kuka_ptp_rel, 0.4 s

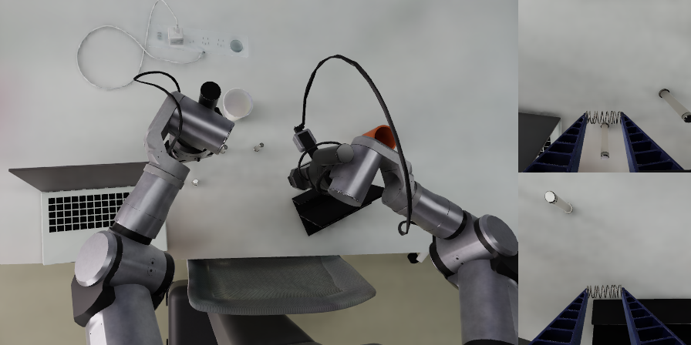R joints -57 -41 57 -94 -57 82 -53, 384 -126 74, 14 6 -99, 40 -92 0, 44. L joints -54 23 -29 -61 42 94 47, 429 160 51, -2 0 -100, 24 -97 0, 44. Camera 292 202 912, 11 -25 -96, -3 -97 25

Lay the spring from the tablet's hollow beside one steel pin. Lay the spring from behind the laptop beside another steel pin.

R: PTP_REL {A1 -1.84, A2 6.47, A3 1.45, A4 6.25, A5 4.51, A6 -3.54, A7 0.57}
R: GRIP(41.7)
L: PTP_REL {A1 4.88, A2 1.42, A3 -2.25, A4 -9.41, A5 -1.02, A6 -0.01, A7 -1.65}
L: GRIP(41.6)
